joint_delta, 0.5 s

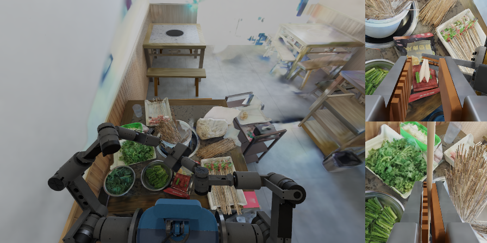R joints 39 88 -93 -103 -54 -133, 376 84 383, 62 60 -51, 78 -56 28, 2. L joints -57 68 -70 -134 87 -40, 373 129 472, 34 -50 -79, -44 -83 34, 16. Camera -49 -9 1147, 64 1 -77, 4 -100 2

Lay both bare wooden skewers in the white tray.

R474469455482478520498 L469480534478555522513
